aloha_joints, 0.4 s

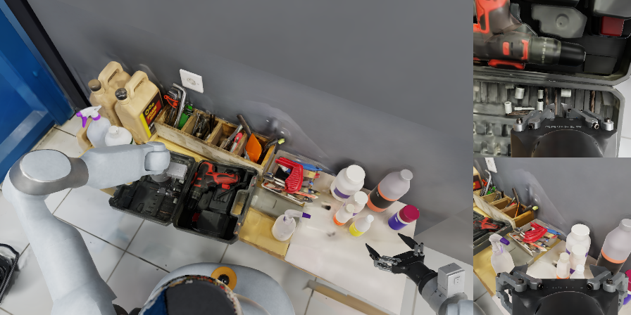R joints -145 49 111 122 56 -29 -46, 297 -452 298, 74 31 -60, 38 -93 -1, 102. L joints -39 -55 111 -88 -42 24 43, 483 231 40, 0 -1 -100, -99 12 0, 13. Camera 22 -46 1209, 48 3 -88, 8 -100 1
[-0.679, -0.956, 1.935, -1.530, -0.728, 0.425, 0.746, 0.12, -2.539, 0.862, 1.929, 2.126, 0.984, -0.501, -0.797, 1.00]

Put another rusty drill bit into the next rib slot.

[-0.654, -0.965, 1.924, -1.508, -0.720, 0.428, 0.744, 0.12, -2.539, 0.862, 1.929, 2.126, 0.984, -0.501, -0.797, 1.00]
